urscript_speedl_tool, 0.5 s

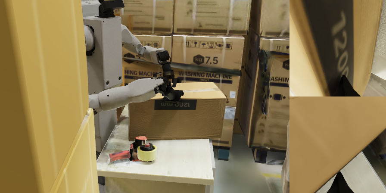R 194 626 1622, 53 65 54, 79 -14 -60, 0. L 173 633 1935, 24 82 -52, 3 53 85, 0. Camera 865, 0 34 94, 100 0 0

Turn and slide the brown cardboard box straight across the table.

speedl(in_tool([0.041, -0.044, 0.038, -0.01, -0.09, -0.09]), a=5) # right
rq_move(255) # right
speedl(in_tool([-0.023, 0.036, -0.015, -0.05, 0.15, -0.02]), a=5) # left
rq_move(255) # left
